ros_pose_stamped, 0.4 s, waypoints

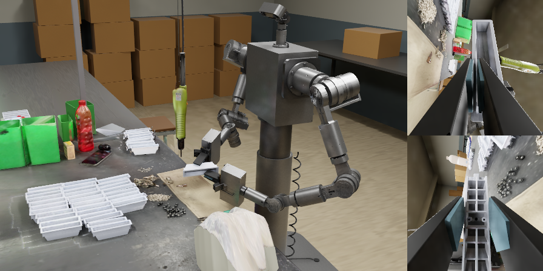R 404 128 147, 73 63 -26, -9 -29 -95, 27. L 374 169 123, 59 -79 18, 10 29 95, 4. Camera 942 1678 871, -32 -88 -34, -94 34 0
right_pose: {position: {x: 0.4038, y: 0.1278, z: 0.1467}, orientation: {x: -0.746, y: 0.272, z: -0.298, w: 0.529}}
right_gripper: {position: 0.0274}
left_pose: {position: {x: 0.3744, y: 0.1685, z: 0.1234}, orientation: {x: 0.576, y: 0.276, z: 0.148, w: 0.755}}
left_gripper: {position: 0.0037}

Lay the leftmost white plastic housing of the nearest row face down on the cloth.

right_pose: {position: {x: 0.4044, y: 0.1271, z: 0.1466}, orientation: {x: -0.747, y: 0.276, z: -0.295, w: 0.528}}
right_gripper: {position: 0.0180}
left_pose: {position: {x: 0.3738, y: 0.1666, z: 0.1254}, orientation: {x: 0.576, y: 0.274, z: 0.146, w: 0.756}}
left_gripper: {position: 0.0000}
